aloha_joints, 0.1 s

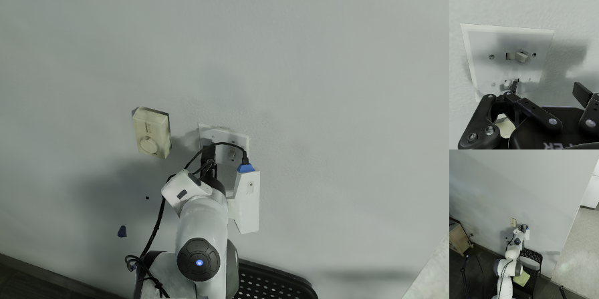R joints 13 19 -1 -112 -6 197 -86, 785 189 438, 88 21 -42, -40 -11 -91, 89. Camera 150 -11 1226, 65 17 -74, 27 -96 1
[0.229, 0.337, -0.018, -1.954, -0.109, 3.435, -1.492, 1.00]

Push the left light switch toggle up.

[0.258, 0.263, -0.038, -2.026, -0.095, 3.434, -1.508, 1.00]
